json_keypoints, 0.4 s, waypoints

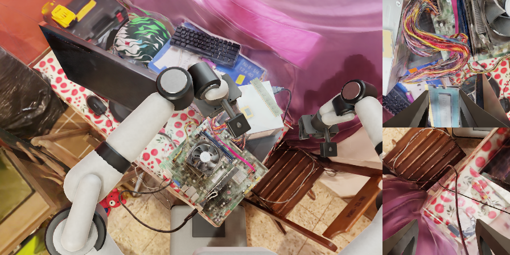R 391 -293 321, -17 0 -99, -6 100 2, 53. L 396 37 550, 0 -10 -99, -52 85 -9, 27. Camera 138 97 1198, 30 1 -95, 1 -100 -1
{"right": {"points": [411.4, -293.9, 439.5, 393.4, -329.8, 320.7, 388.7, -257.1, 321.8]}, "left": {"points": [395.9, 49.0, 669.0, 384.2, 56.3, 547.5, 408.5, 16.7, 551.7]}}

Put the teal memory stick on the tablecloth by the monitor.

{"right": {"points": [420.0, -255.4, 351.8, 420.0, -304.1, 240.0, 419.6, -261.5, 230.0]}, "left": {"points": [396.8, 153.7, 613.4, 385.5, 156.4, 492.4, 408.5, 125.4, 495.7]}}
